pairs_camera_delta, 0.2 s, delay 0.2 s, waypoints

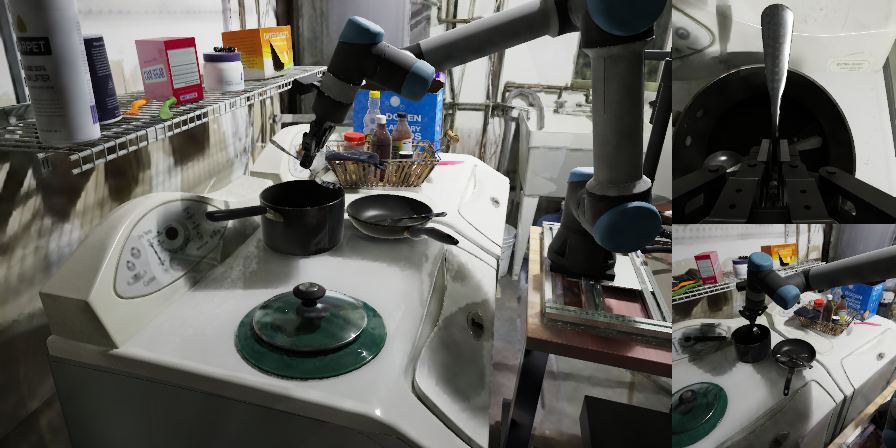R -61 -140 1085, -40 78 49, 36 -36 86, 5. Camera 467, 0 -92 -38

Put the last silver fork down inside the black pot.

position x=+0 y=+83 z=+34 rotation rx=+0.0 ry=+0.0 rz=-0.1 grip=-5
